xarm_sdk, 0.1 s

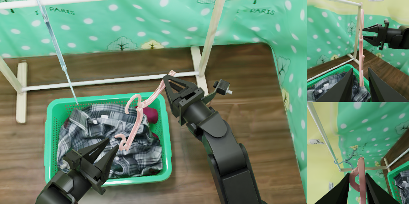R 475 -30 347, 87 48 -9, -8 -5 -100, 27. L 340 121 341, 69 -72 -9, -70 -70 14, 25. Camera 89 59 1156, 39 -5 -92, -14 -99 0
right.set_servo_cartesian([475.4, -30.0, 347.0, -95.4, -0.4, -61.1])
right.set_gripper_position(227)
left.set_servo_cartesian([340.4, 120.7, 341.0, 124.9, -80.5, 9.5])
left.set_gripper_position(213)

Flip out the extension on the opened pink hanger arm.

right.set_servo_cartesian([477.4, -31.2, 350.3, -94.8, -0.6, -61.7])
right.set_gripper_position(0)
left.set_servo_cartesian([341.2, 120.4, 361.7, 134.4, -83.2, -0.9])
left.set_gripper_position(223)
